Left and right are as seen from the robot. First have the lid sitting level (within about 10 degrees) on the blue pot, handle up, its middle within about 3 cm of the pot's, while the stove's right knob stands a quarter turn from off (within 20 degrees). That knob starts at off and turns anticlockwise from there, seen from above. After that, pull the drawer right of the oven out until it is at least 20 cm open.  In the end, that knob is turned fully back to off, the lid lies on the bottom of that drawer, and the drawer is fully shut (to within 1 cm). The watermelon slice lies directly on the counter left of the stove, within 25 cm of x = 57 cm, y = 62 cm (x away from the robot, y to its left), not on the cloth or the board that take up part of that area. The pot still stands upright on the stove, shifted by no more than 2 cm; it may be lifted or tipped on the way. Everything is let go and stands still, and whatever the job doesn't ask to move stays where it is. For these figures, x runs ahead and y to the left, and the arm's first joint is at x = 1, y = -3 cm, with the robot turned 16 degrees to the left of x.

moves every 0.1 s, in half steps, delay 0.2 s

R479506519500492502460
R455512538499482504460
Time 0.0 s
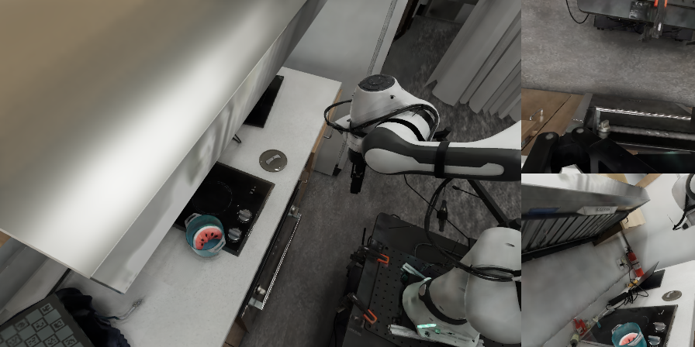C556 R573677363515599493470498405088e643575286

R434516558500474506460
R434514556499478504469
R428516562499476504480
R423516567499474506490
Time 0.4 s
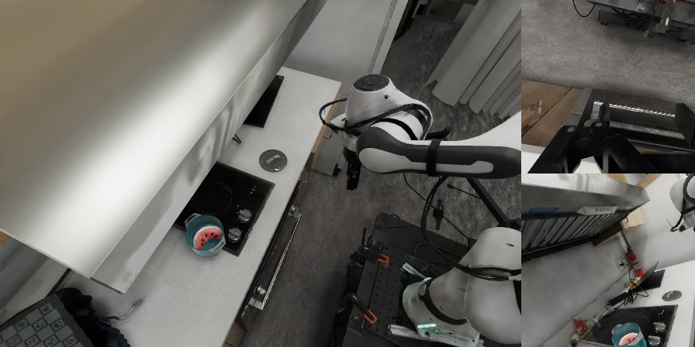C556 R568679368514599495479498402055e638574289

R415516573498470508500
R430512563499478506500
R428514564499476506500
R425514568500474506500
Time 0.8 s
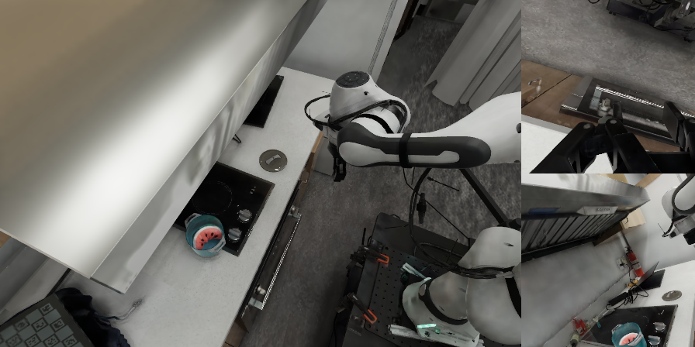C556 R559681375512599496491497400044e629575295

R415514573500470508500
R430512563500476506500
R428514566500476506500
R425514570500474508500
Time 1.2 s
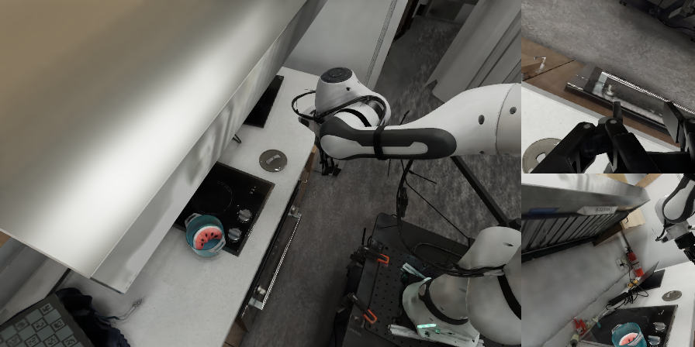C556 R550683383510599498504497400044e619576301

R415514575500472508500
R430512565500476506500
R427514568500476506500
R424516572500474506500
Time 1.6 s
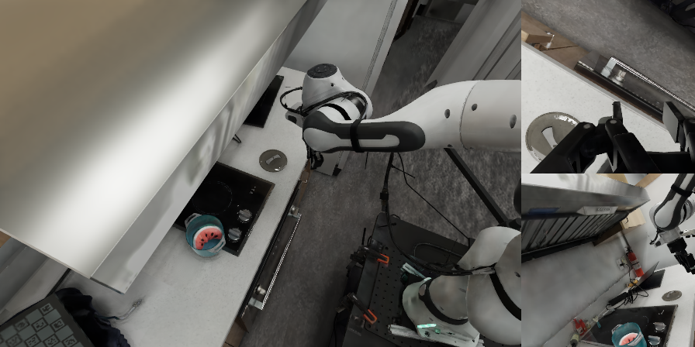C556 R541686390508600498516497401044e610579306

R418516578500470508500
R431512567500476506500
R430514571500476506500
R429514569500476506500
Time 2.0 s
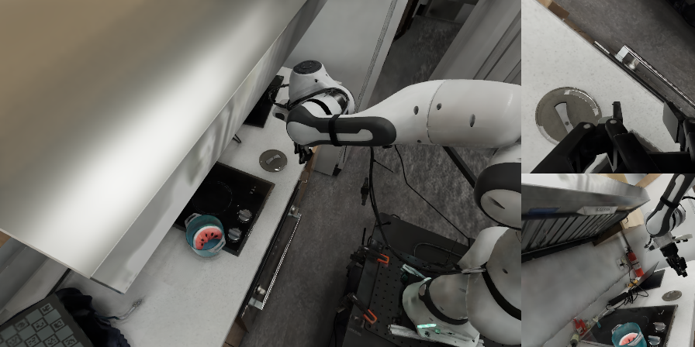C556 R532688398506600499528497404044e602583312

R428512566500476508500
R431510559500478508500
R447506546499482506500
R453504538499486506500
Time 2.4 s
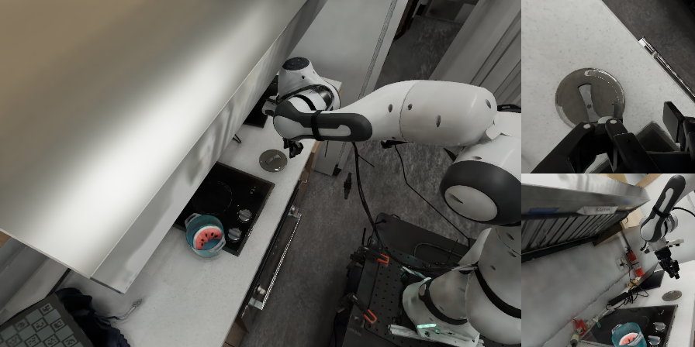C556 R524691406504600500539499408044e595589317

R459502533499486504500
R464500528497488503500
R467498525497490503500
R472498522495490503500
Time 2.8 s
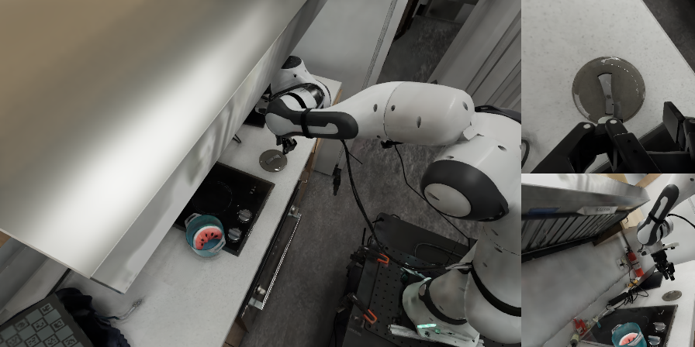C556 R519692410502600502545501411044e591592320

R474498520495492503500
R475498518495492503500
R475498518497492503500
R478496513497494503500
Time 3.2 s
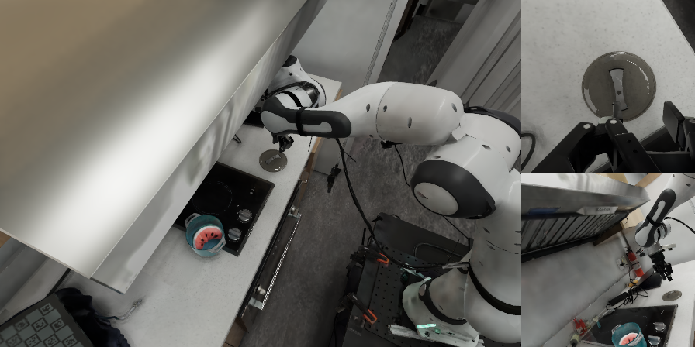C556 R517693413502600502547501412044e589595322

R482496508495494503500
R486494505495496503500
R489494503
R491494504
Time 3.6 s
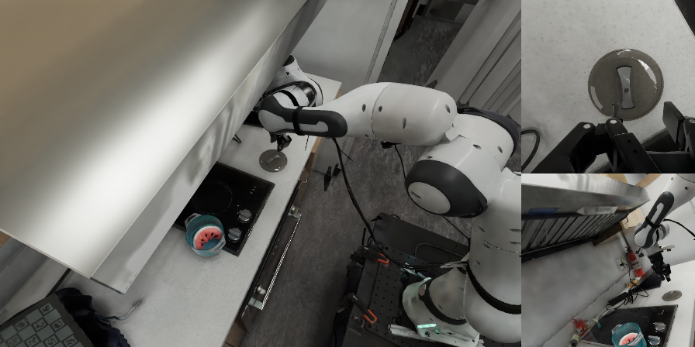C556 R515693414501600502549501413045e588596323

R491494502
R491494502
R493496502
R496498501
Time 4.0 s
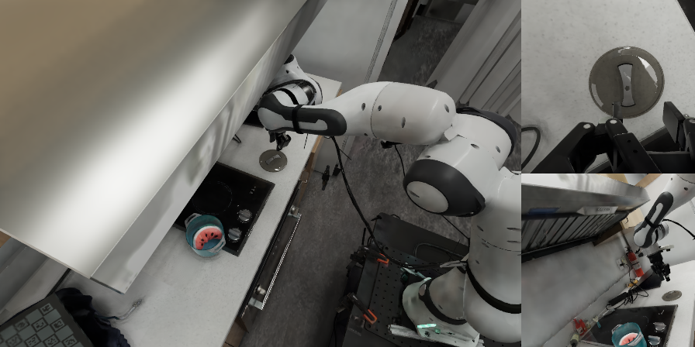C556 R514692414500600500550500413045e588597324

hold
hold
hold
R501526502500496500500
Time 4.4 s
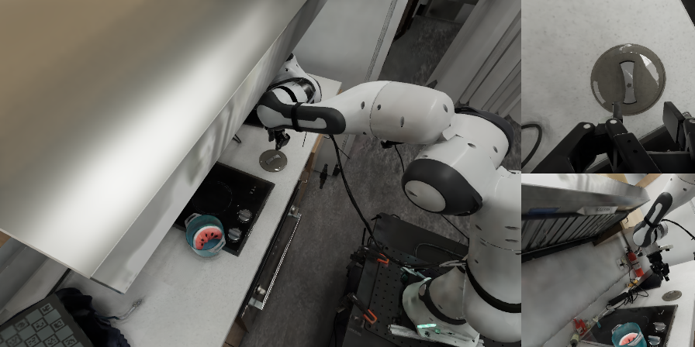C556 R513692415500600500550500414045e588598325

R500552502500492500500
R499574504500490500500
R496580507502490500500
R496568509503492503500
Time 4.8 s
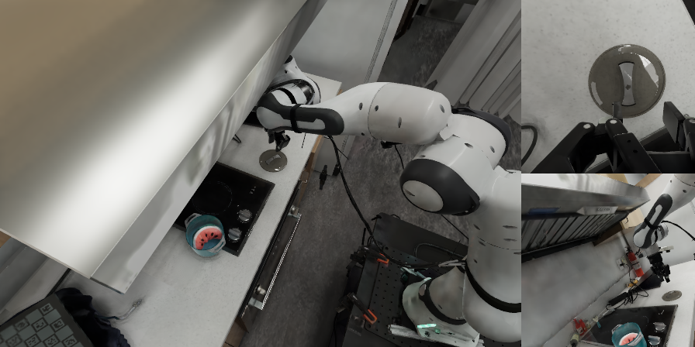C556 R514697414501600498553498415045e587599326

R496556509505494503500
R496544507505496503500
R497536503505496505500
R498530501505498505500
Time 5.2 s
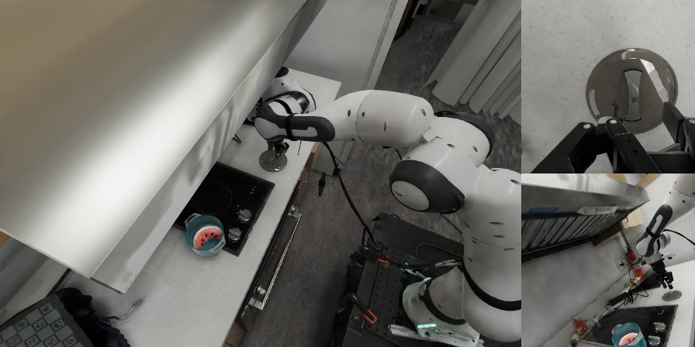C556 R513707415502600498556497417045e584603328

R500526502505498505500
R500522502505500503500
R500522502505500503500
R500522500505500503500
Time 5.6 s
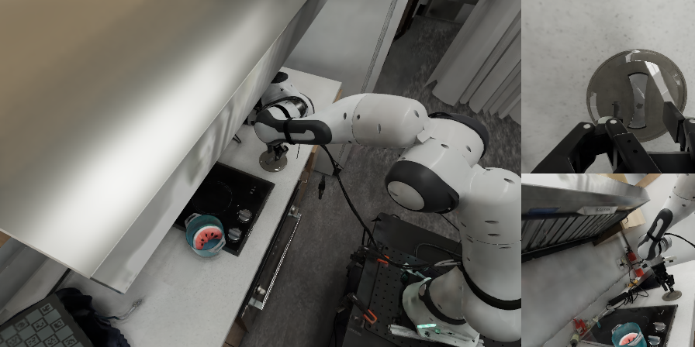C556 R513710415502600498557497418045e583604329

R500522500505500503500
R500518500
R502512500
R502506500
